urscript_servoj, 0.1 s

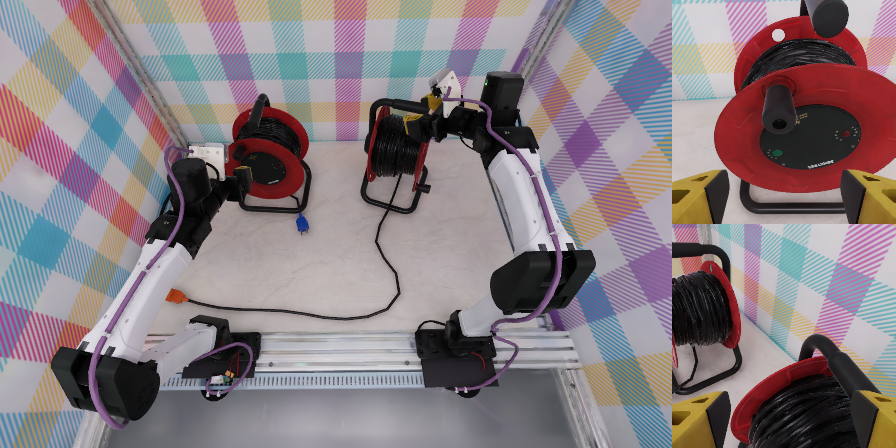R joints 0 91 95 -27 -43 -25, 448 -188 388, 68 68 -29, 73 -67 16, 65. L joints -11 60 54 -16 -5 -2, 361 256 294, 92 -8 -37, -8 -100 0, 59. Camera -124 -1 858, 50 0 -86, -1 -100 -1
servoj([0.0060, 1.5819, 1.6586, -0.4707, -0.7427, -0.4329]) # right
rq_move(79) # right
servoj([-0.1837, 1.0461, 0.9446, -0.2755, -0.0895, -0.0400]) # left
rq_move(94) # left

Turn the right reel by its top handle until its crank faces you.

servoj([-0.0567, 1.7392, 1.8129, -0.5698, -0.8406, -0.4880]) # right
rq_move(82) # right
rq_move(92) # left
